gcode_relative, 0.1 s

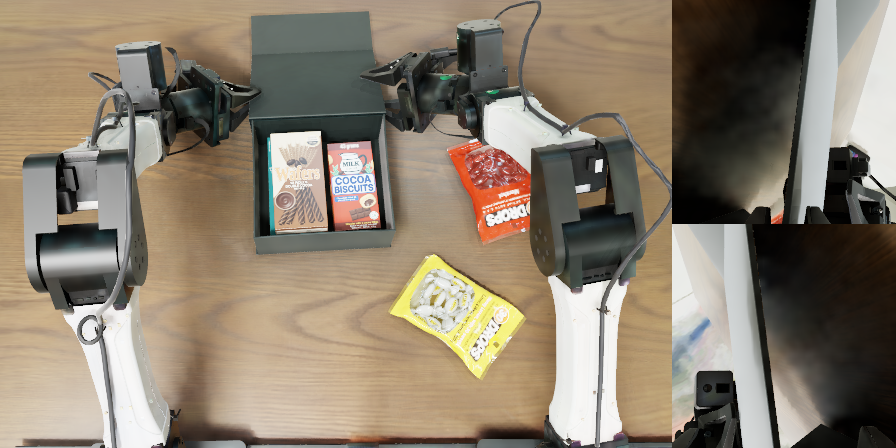R 543 -25 53, 32 83 -44, -54 -22 -81, 51. L 528 155 60, 47 -76 -45, 55 -15 82, 11. Camera 34 47 903, 33 -2 -95, -1 -100 2

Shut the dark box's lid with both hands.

T1 G91 G1 X-0.3 Y0.1 Z0.3 A0.0 B-0.1 C0.1 S49.9
T2 G91 G1 X0.1 Y0.4 Z0.2 A0.0 B0.0 C0.0 S8.4
